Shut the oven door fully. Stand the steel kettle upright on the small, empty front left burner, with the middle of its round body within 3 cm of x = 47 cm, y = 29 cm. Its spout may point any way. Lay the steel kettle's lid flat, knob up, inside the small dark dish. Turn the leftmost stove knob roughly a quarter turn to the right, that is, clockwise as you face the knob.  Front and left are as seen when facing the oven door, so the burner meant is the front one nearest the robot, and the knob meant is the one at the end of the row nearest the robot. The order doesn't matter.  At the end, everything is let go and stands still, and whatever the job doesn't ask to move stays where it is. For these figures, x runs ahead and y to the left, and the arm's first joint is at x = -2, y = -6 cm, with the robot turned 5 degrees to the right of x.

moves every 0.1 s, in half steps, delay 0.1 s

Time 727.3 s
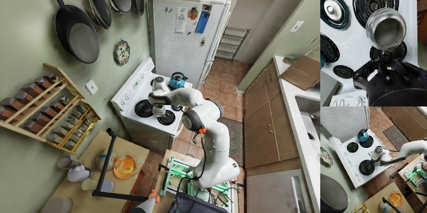C555 R485733427485598515427499432025e553624324

R567470450503476500490
R565486453503476500490
R558500456503476500490
R538500468503482500490
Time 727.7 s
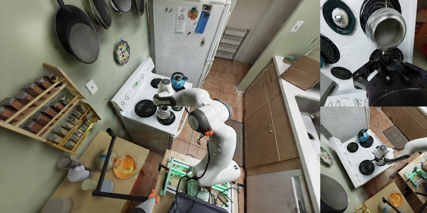C555 R496735420483598512435498424025e558619320

R524510480503488500490
R509512491504492501490
R501512498504494501490
R497506505
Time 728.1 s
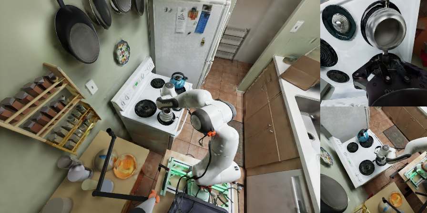C555 R501740415483598511439498421025e560617319

R495506511
R494504518
R492504521
R494506523
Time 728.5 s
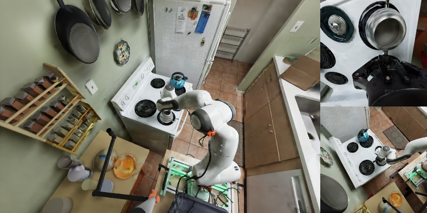C555 R501744414483598511439498421025e560618319

R495506524
R495506524
R497508522
R497508522
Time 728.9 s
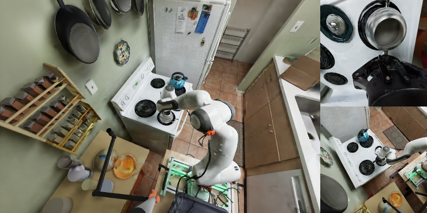C555 R500745414482598511439498421025e560618320

R497506522
R498506520
R498504520
R498504520
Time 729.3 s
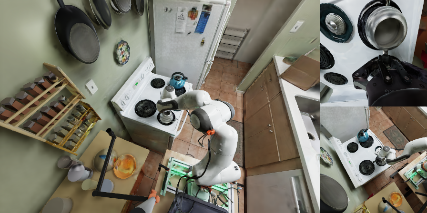C555 R500745414482598512439498421025e560619321

R498502520
R498502520
R497500518
R498498516
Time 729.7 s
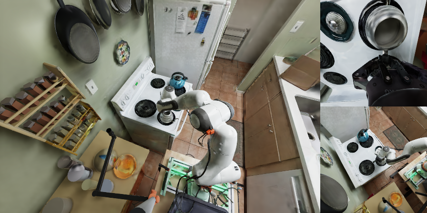C555 R500746415482598512440499420025e560619321

R499498509
R499498504
hold
R500498497
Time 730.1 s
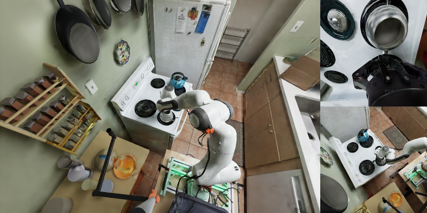C555 R500746417482598513441500420025e560620322

R499498494
R499498494
R499498494
R499498494
R499498494
R499498494
R501498496
R501498496500502500531
R501496496500502500531
R501496496500502500531
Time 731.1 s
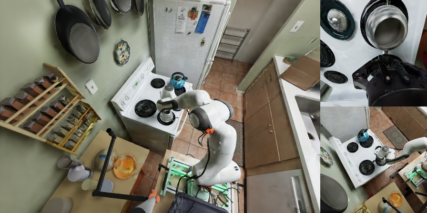C555 R500746417482598513441500419033e560620322

R502494497500502500523
R506468495500502500514
R513440492502502501506
R511400491508498513500
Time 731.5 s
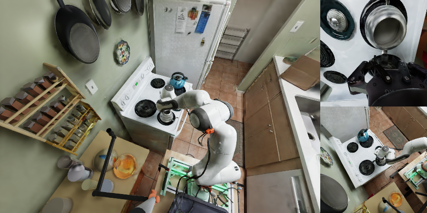C555 R500744417482598513441500420056e561619321

R508370489516492526500
R487374481522486535500
R471390479529484538500
R446434479529486535500
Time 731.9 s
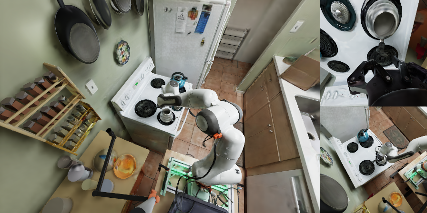C555 R496725417465592519444496417056e566613314

R431470480527488531500
R424494486525490527500
R421504493523492526500
R419508504523492526500
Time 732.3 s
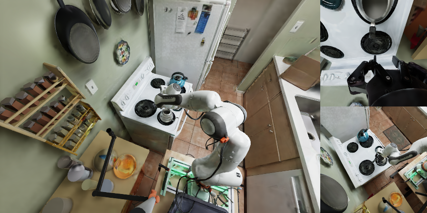C555 R484719414452584525449497414056e568611312

R418512508522492528500
R442514513517496522500
R441514514517496522500
R434512517517496524500
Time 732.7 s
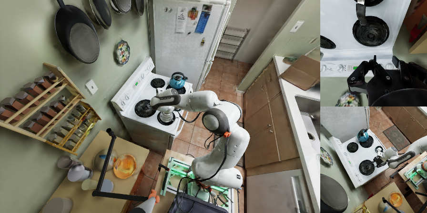C555 R470719412440574529454498411056e571617320

R417508517519494528500
R436510518515496523500
R435512520515496523500
R429512521517496524500
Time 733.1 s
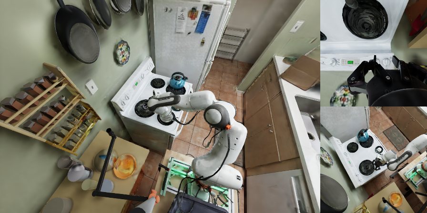C555 R460718411432566532457499410056e574624327

R417512520520494527500
R436516518517496522500
R433520519515496523500
R425522516517496524500
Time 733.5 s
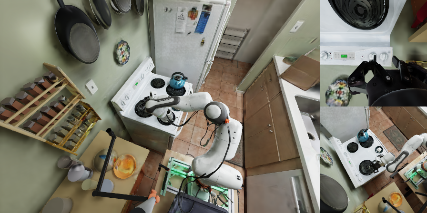C555 R448717412423554533462501408056e577638337

R410520512519496526500
R429526511515498520500
R424534514515498520500
R417536517517498522500
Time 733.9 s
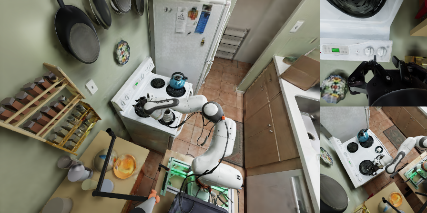C555 R438716412416543533465503406056e577651344

R431534517514500518500
R432542520511502513500
R435548520507504505500
R447542516506504502500
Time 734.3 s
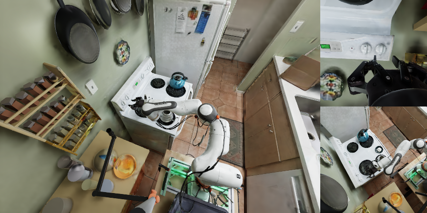C555 R427717414411533533467504406056e573666348

R447540516506504499500
R452540515505504496500
R457544516505504493500
R464548513505502493500
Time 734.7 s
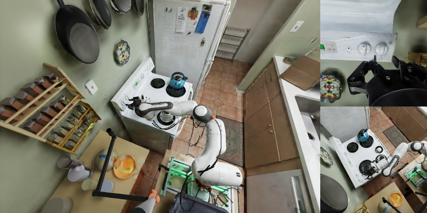C555 R421718416411531534466503406056e568670348

R469550510505502493500
R473552508503500492500
R475552504503500492500
R475550504503500492500
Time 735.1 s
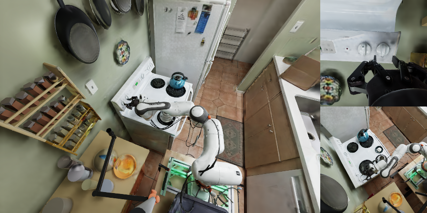C555 R417719418411531534465503406056e563672348

R476550503503500492500
R477548501503500492500
R481548499503500492500
R486546495504500491500
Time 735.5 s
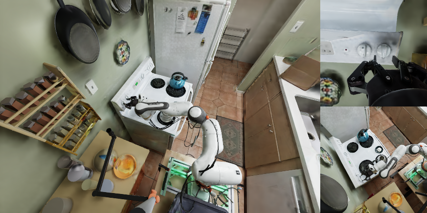C555 R415720419411531535465503406056e561673348

R490544493504500491500
R493542493503500492500
R493542493503500492500
R493542493503500492500
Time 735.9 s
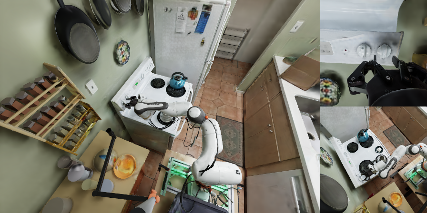C555 R414720419411531535465504407056e559673348

R493536493505500493500
R495522497
R497510500
R502500504
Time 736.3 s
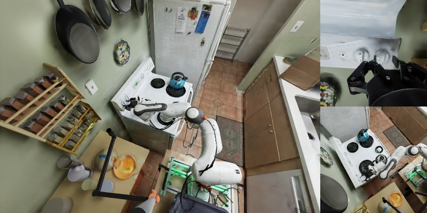C555 R413725418412533534466506406056e557674347

R505498503
R503498502
hold
hold
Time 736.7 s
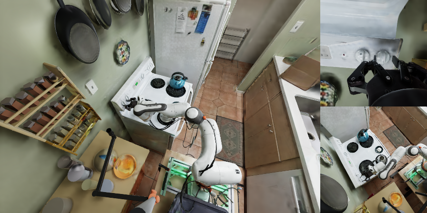C555 R413725419413533535465507407056e557674347

hold
R501500498500498500460
R501500498499498502460
R501500498497500500460
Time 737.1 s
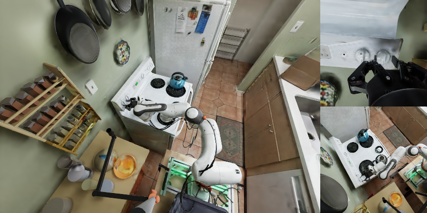C555 R413725419413533535465507407049e557674347

R501500498497500500460
R501498498497500500465
R501498498497500500474
R499498494497498500483
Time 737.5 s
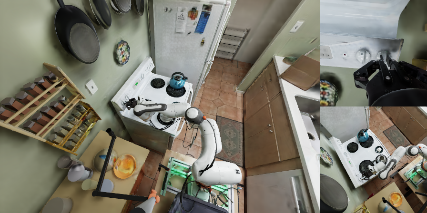C555 R414725419413533536464507407017e557675347

R497498493497498500483
R497498493497498500483
R497498493
R497498493
R497498493
R497498493
R497496493484504506490
R497494493472508512490
R496494495441520524490
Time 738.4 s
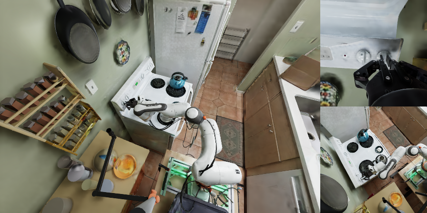C555 R414725419413533536462500407017e557675347

R498494496414530535490
R498492496392540546490
R498492499379546549490
R499494502373548552490
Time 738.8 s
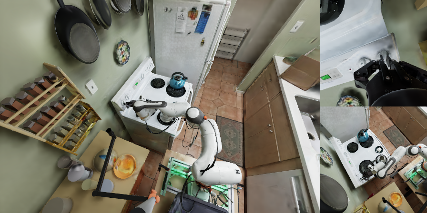C555 R413725418413534535453457423017e557674347

R502494504371550553490
R503496507379548549490
R504498508387546545490
R506500509424534532490
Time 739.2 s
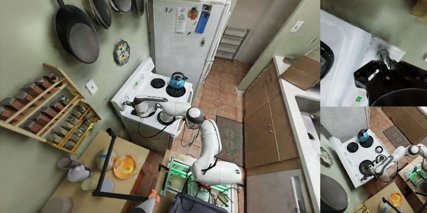C555 R413725417412533533459411479017e557676347

R507502510456522518490
R507504510480514508490
R509504511489510502490
R509504511494508501490
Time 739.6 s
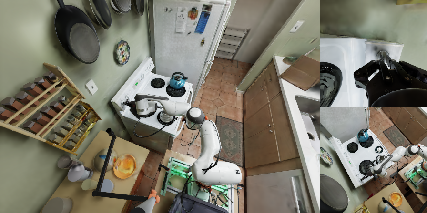C555 R412724417411532533468406505017e557677347

R509504511496506499490
R509504511498506499490
R509504511
R509504511
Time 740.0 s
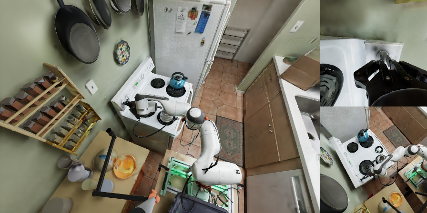C555 R412724417411532533468405507017e557678347

R509506511
R509506511
R509506511
R509506511
R509504511502502497540
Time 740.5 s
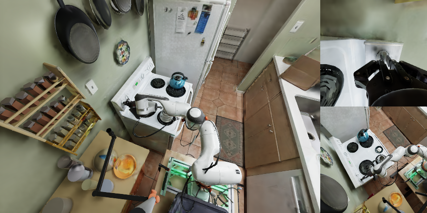C555 R412724417411532534469405508017e557678348

R509504511502502497540
R509504511502502497539
R503504502501500498531
R515498489501498498522
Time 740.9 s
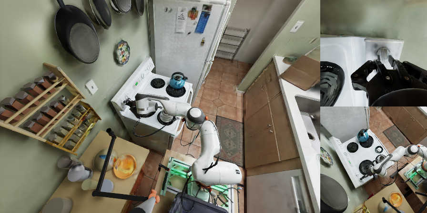C555 R414724419412533536468406509043e558678348

R528492478501498498514
R545484471501496498505
R554478465
R554478465
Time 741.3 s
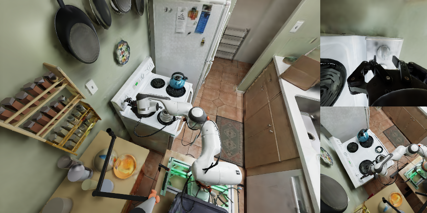C555 R418723419413534537468406510056e561678348

R548480463503494500500
R535484464503494500500
R527488465503494500500
R519490469504494501500e534482500
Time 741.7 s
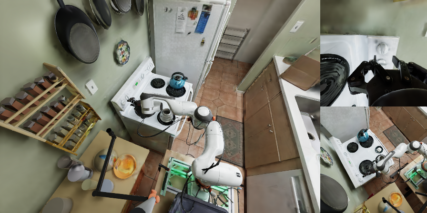C555 R426720416413534536468406510056e570677349

R517490473504496501500e530480499
R517492473
R518496471
R520494475
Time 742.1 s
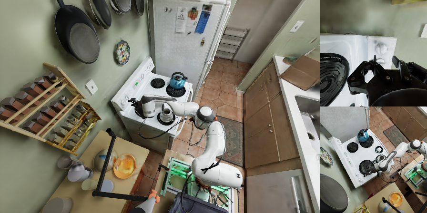C555 R427719415412532536469405508056e573677349

R517494480
R512496484
R506496485
R502498487
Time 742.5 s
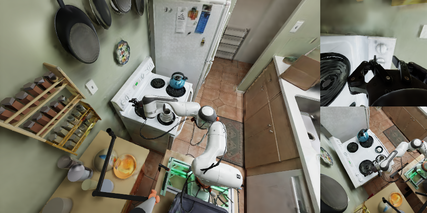C555 R430719413412532536469405508056e575677349

R501498488
R503498490
R502500494
R502498497
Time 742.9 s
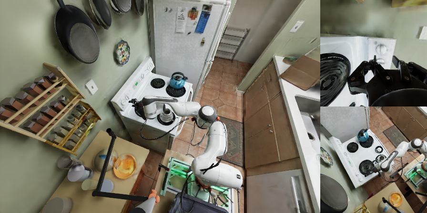C555 R430718412412532536468406508056e576675349

hold
hold
hold
hold
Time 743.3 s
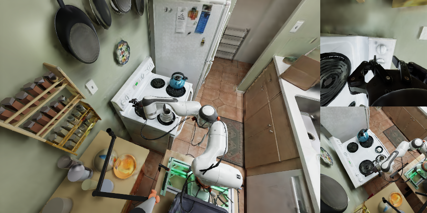C555 R430718412413533536467406508056e576674349

hold
hold
hold
hold
hold
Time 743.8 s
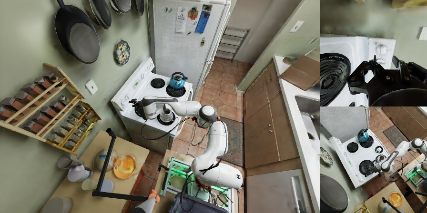C555 R430718412412533535468406508056e576674349

hold
hold
hold
hold
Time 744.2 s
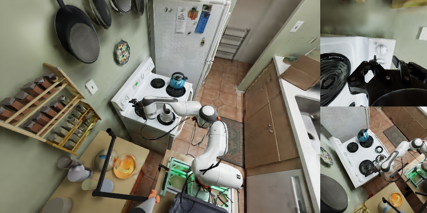C555 R430718412412533535468406508056e576674349

hold
hold
hold
hold
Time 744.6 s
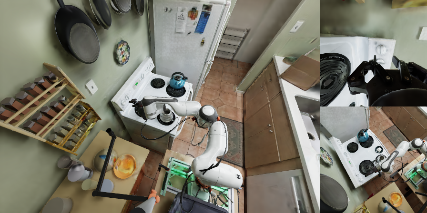C555 R430718412412533535468406508056e576674349

hold
hold
hold
hold
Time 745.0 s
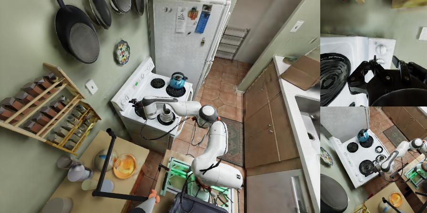C555 R430718412412533535468406508056e576674349

done
